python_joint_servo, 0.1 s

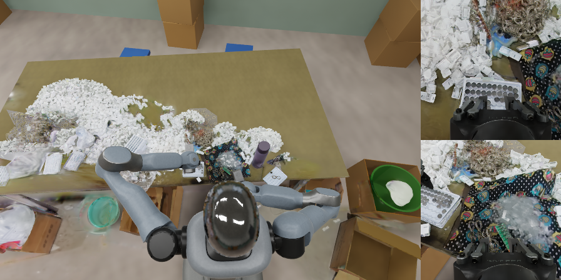R joints -23 43 -50 124 84 -21 62, 411 -54 66, 62 23 -75, 34 -94 0, 32. L joints 135 53 -76 -110 -151 2 -49, 475 145 79, 35 0 -94, 1 -100 1, 30. Camera -86 41 1325, 50 0 -86, -4 -100 -2
right.servo_j([-0.402, 0.744, -0.866, 2.168, 1.465, -0.367, 1.079])
right.gripper.move(0.032)
left.servo_j([2.359, 0.931, -1.331, -1.924, -2.639, 0.031, -0.850])
left.gripper.move(0.030)

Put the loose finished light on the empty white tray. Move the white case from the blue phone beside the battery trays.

right.servo_j([-0.391, 0.813, -0.896, 2.159, 1.444, -0.407, 1.082])
left.servo_j([2.381, 0.948, -1.370, -1.887, -2.714, -0.029, -0.897])
